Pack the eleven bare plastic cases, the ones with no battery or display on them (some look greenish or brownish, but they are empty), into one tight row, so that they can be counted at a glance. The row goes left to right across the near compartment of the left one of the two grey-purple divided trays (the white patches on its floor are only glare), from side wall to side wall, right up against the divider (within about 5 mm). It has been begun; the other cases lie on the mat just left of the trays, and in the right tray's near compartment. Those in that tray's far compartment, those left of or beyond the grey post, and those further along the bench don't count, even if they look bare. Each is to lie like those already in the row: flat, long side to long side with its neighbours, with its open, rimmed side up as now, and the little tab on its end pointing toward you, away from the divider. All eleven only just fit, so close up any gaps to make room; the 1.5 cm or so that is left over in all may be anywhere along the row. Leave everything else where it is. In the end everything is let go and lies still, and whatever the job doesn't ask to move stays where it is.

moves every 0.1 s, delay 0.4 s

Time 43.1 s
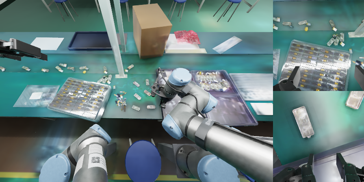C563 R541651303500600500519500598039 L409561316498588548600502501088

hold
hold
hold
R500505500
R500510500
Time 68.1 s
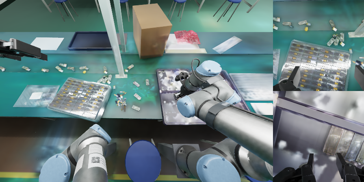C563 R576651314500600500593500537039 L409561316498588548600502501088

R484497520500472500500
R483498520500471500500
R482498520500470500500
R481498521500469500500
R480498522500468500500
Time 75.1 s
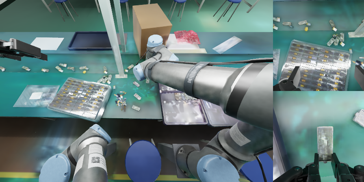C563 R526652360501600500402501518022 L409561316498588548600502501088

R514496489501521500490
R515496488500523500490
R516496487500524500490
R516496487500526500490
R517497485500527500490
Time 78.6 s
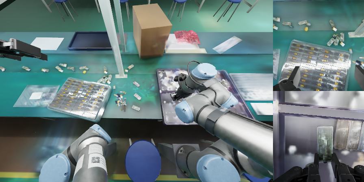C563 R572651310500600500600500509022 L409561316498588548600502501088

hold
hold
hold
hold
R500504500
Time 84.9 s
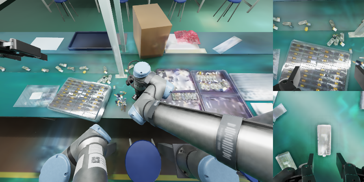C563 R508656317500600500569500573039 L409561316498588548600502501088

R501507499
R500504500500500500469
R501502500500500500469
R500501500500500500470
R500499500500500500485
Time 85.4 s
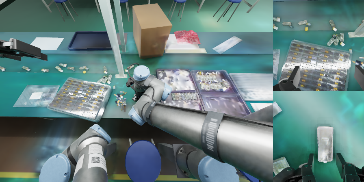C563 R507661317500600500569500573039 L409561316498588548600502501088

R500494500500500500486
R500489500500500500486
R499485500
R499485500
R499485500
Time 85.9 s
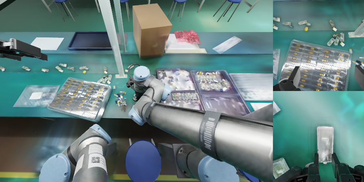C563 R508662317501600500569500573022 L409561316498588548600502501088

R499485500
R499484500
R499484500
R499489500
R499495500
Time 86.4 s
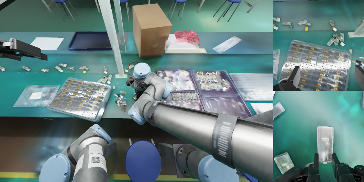C563 R508656317501600500569500573022 L409561316498588548600502501088

hold
hold
R512498501500505500490
R543497502500518500490
R583497498500535500490
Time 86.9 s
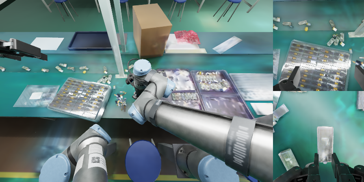C563 R508652317501600500569500573022 L409561316498588548600502501088

R610498490500547500490
R613500480500550500490
R597503475500544500490
R565504479500530500490
R530503489500514500490
R508501497500504500490
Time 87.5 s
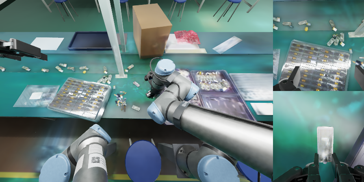C563 R543651314500600500596500529022 L409561316498588548600502501088

hold
hold
hold
R500505499
R500509500
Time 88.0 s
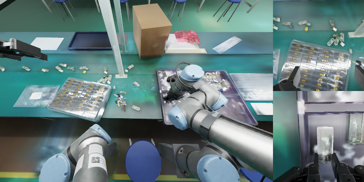C563 R559651309500600500600500502022 L409561316498588548600502501088

R500513500
R500513500
R500513499
R500513499
R500509499
R500505500
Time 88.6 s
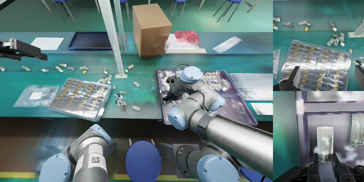C563 R559654309500600500600500502022 L409561316498588548600502501088

R500502500500500500514
R500502500500500500508
R500502496500500500508
R500503491
R500502489
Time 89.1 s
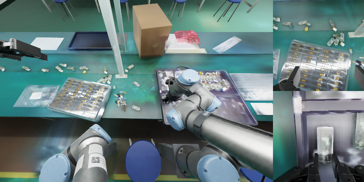C563 R558658309500600500600500502022 L409561316498588548600502501088

R500500489
R500499493500500500481
R500500496500500500481
R500501504500500500482
R500501510
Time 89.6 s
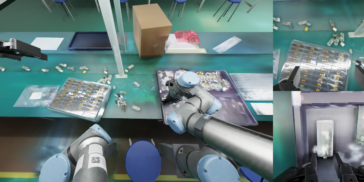C563 R558659305500600500600500502030 L409561316498588548600502501088

R500500509
R500500509
R500500509
R500500510
R500500507
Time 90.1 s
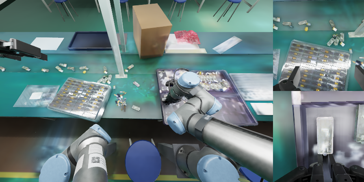C563 R559659307500600500600500502011 L409561316498588548600502501088

R500500506
R500500504
R499500503
R500496499
R500491497
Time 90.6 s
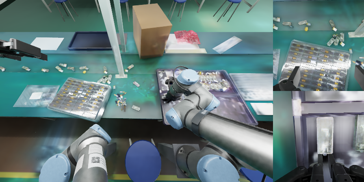C563 R559659310500600500600500502011 L409561316498588548600502501088

R500486497
R499485498
R499485500500500500527
R499485500500500500527
R499490501500500500527
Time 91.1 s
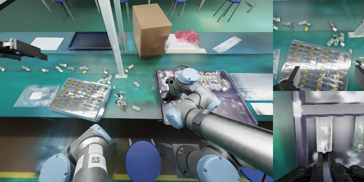C563 R559657309500600500600500502011 L409561316498588548600502501088

R500496500500500500514
hold
hold
hold
R494500500500496500500
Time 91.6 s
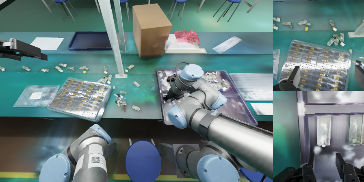C563 R559652309500600500600500502038 L409561316498588548600502501088

R478500500500486500500
R455499499500472500500
R435499495500460500500
R422499488500451500500
R416500480500448500500
R417500474500448501500
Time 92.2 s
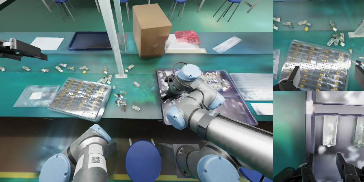C563 R552652309501600499598500517039 L409561316498588548600502501088

R425500470500453501500
R441500472500462500500
R462500480500476500500
R483501491500489500500
R496501498
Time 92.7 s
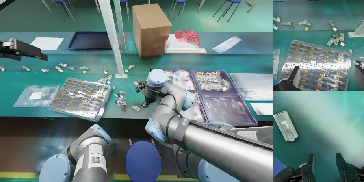C563 R516652300500600500557500582039 L409561316498588548600502501088

hold
hold
hold
R499504501
R499509501500501500500
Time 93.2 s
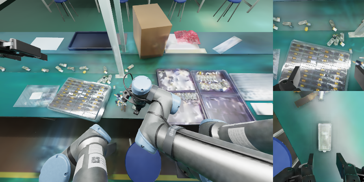C563 R506652295500600500539500592039 L409561316498588548600502501088

R499513502
R499514502
R499513501
R500513500
R501513500
R501514500
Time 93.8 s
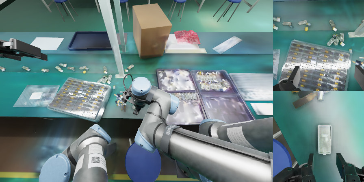C563 R506655296500600500539500592039 L409561316498588548600502501088

R500511500
R500507500
R500503500500501500469
R501502500500501500469
R501501500500501500470
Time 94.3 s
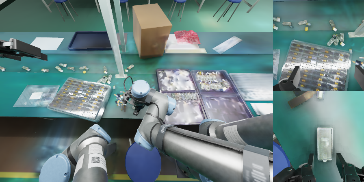C563 R506661296500600500539500592039 L409561316498588548600502501088

R501500500500500500485
R500495500500500500485
R500490500500500500485
R500486500
R500485500
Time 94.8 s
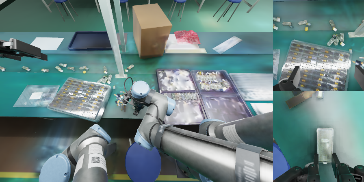C563 R505662296500600500540500592023 L409561316498588548600502501088

R500485500
R499484500
R499484500
R499484500
R499490500
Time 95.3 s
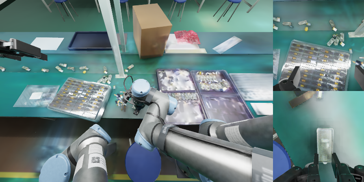C563 R506657295500600500540500592023 L409561316498588548600502501088

R499495500
hold
hold
R507499505500504500490
R528499516500516500490
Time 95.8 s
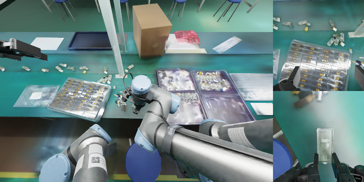C563 R506652295500600500540500592023 L409561316498588548600502501088

R559499529500533500490
R587500534500547499490
R603500530500555499490
R607500521500557500490
R600501510500554500490
R581501502500544500490
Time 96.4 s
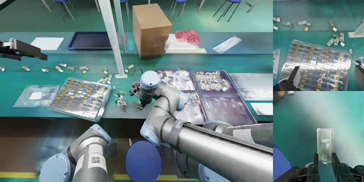C563 R523651304500600500568500573023 L409561316498588548600502501088

R553502497500529500490
R525501497500513500490
R507501499500503500490
hold
hold
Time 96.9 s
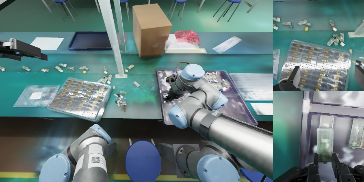C563 R561651309500600500600500510023 L409561316498588548600502501088

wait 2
R500504500
R500509500
R500512500
R501513500
R501512499
R501513499
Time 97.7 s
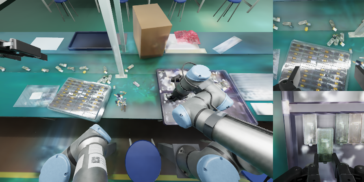C563 R565652309500600500600500503023 L409561316498588548600502501088

R496509499
R493505499
R490502499
R490501499
R490501499
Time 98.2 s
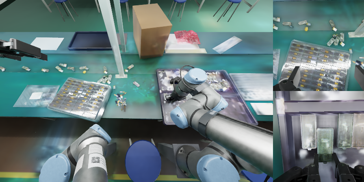C563 R565658309500600500600500503023 L409561316498588548600502501088

R490500500
R494500500500501500514
R497501500500501500507
R499502495500500500507
R499503491
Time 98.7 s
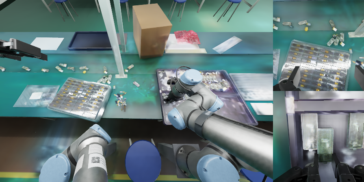C563 R560658308500600500600500503023 L409561316498588548600502501088

R500502488
R501501489
R500500492500500500482
R500500495500500500482
R500500504500500500483
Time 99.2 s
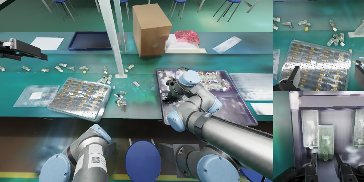C563 R559659307500600500600500503030 L409561316498588548600502501088

R501500509
R500500509
R500500508
R500500509
R500500510
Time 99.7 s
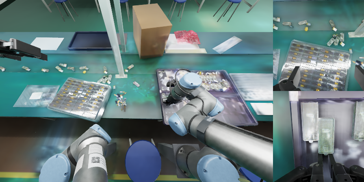C563 R560659306500600500600500503011 L409561316498588548600502501088

R500500507
R500501505
R500500503
R500500502
R500496498
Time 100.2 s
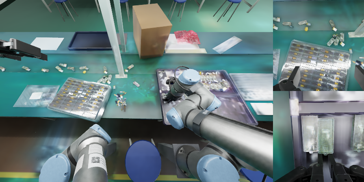C563 R560659310500600500600500503011 L409561316498588548600502501088

R500491496
R500487496
R500486497
R499485499500500500527
R499485499500500500527
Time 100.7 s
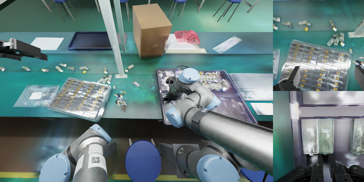C563 R560658310500600500600500503011 L409561316498588548600502501088

R500490500500500500526
R500496500500501500514
hold
hold
hold
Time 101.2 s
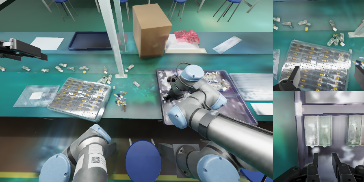C563 R560652309500600500600500503031 L409561316498588548600502501088

hold
R495499505500497500500
R480496518500490500500
R459492536500480500500
R439491550500471500500
R424494558500465500500
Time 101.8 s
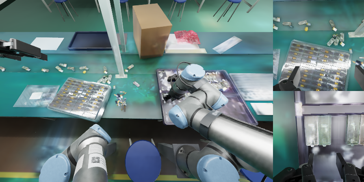C563 R559652310500600500600500502038 L409561316498588548600502501088

R415499558500462499500
R413504553500463499500
R420508544500466500500
R435510533500473500500
R457508520500482500500
